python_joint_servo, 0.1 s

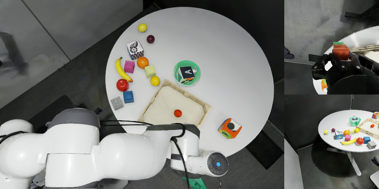R joints -34 39 -7 -102 7 141 -52, 503 -422 87, 1 0 -100, -15 99 0, 54. Camera 340 -255 1063, 18 24 -95, 78 -63 -1
arm.servo_j([-0.590, 0.686, -0.120, -1.782, 0.125, 2.464, -0.914])
arm.gripper.move(0.054)

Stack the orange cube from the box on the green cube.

arm.gripper.move(0.088)
